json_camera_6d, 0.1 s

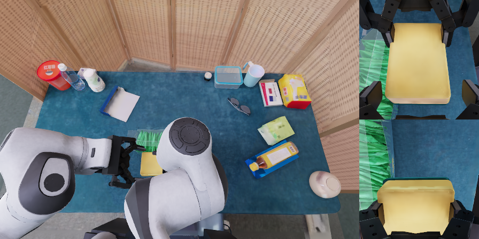R -43 146 593, -18 37 91, -1 93 -37, 60. L -120 142 572, 64 29 71, 0 93 -37, 85. Camera 841, 1 -37 -93
{"right": {"position": [-0.043, 0.146, 0.593], "rotation": [0.983, 0.073, 0.168, -0.005, 0.928, -0.374], "gripper": 0.060}, "left": {"position": [-0.120, 0.142, 0.572], "rotation": [0.769, -0.239, -0.592, 0.000, 0.928, -0.374], "gripper": 0.085}}

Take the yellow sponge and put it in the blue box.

{"right": {"position": [-0.043, 0.146, 0.593], "rotation": [0.983, 0.072, 0.168, -0.004, 0.927, -0.375], "gripper": 0.021}, "left": {"position": [-0.107, 0.146, 0.593], "rotation": [0.772, -0.236, -0.591, -0.001, 0.928, -0.373], "gripper": 0.085}}
